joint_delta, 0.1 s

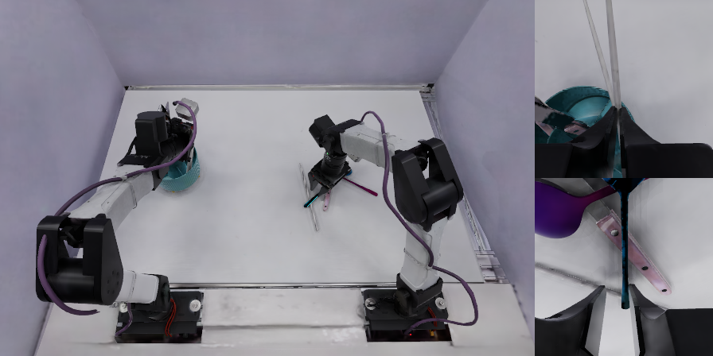R joints 26 117 82 -53 2 74, 324 -117 24, 3 -1 -100, -74 -67 -2, 23. L joints -4 82 50 0 12 13, 409 251 148, 81 -27 -53, -36 -93 -7, 5. Camera -110 43 857, 50 -1 -87, -1 -100 0

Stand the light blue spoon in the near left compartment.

R505507471522504500499 L500504499511502509495
